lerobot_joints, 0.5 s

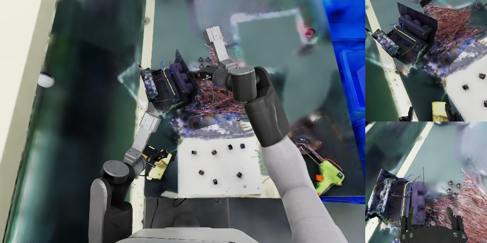R joints 32 14 -26 -88 52 66 -20, 573 -46 153, 57 37 -73, 37 -91 -17, 70. L joints 26 -6 14 -137 67 68 -65, 310 111 103, 49 -23 -84, -44 -90 -1, 70. Camera 157 8 848, 31 1 -95, 0 -100 -1
{"right_j1.pos": 32.2, "right_j2.pos": 14.4, "right_j3.pos": -26.4, "right_j4.pos": -88.4, "right_j5.pos": 52.3, "right_j6.pos": 66.1, "right_j7.pos": -20.0, "right_grip.pos": 100, "left_j1.pos": 26.0, "left_j2.pos": -5.8, "left_j3.pos": 13.8, "left_j4.pos": -136.7, "left_j5.pos": 67.3, "left_j6.pos": 68.1, "left_j7.pos": -65.1, "left_grip.pos": 100}

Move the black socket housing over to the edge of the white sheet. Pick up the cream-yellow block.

{"right_j1.pos": 38.6, "right_j2.pos": 14.5, "right_j3.pos": -32.1, "right_j4.pos": -81.5, "right_j5.pos": 58.0, "right_j6.pos": 63.5, "right_j7.pos": -20.0, "right_grip.pos": 100, "left_j1.pos": 28.6, "left_j2.pos": -9.1, "left_j3.pos": 17.9, "left_j4.pos": -135.7, "left_j5.pos": 72.3, "left_j6.pos": 67.3, "left_j7.pos": -65.3, "left_grip.pos": 100}
